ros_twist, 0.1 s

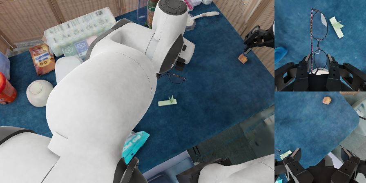R 294 -490 274, 0 0 -100, -70 -71 0, 85. L 442 -229 126, 0 0 -100, -68 73 0, 34. Camera 136 4 836, 35 -16 -92, -42 -91 0

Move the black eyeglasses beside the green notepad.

right_twist: {linear: {x: 0.000, y: 0.000, z: 0.000}, angular: {x: 0.00, y: 0.00, z: 0.00}}
right_gripper: {position: 0.085}
left_twist: {linear: {x: 0.001, y: -0.011, z: -0.123}, angular: {x: 0.01, y: 0.01, z: 0.03}}
left_gripper: {position: 0.000}
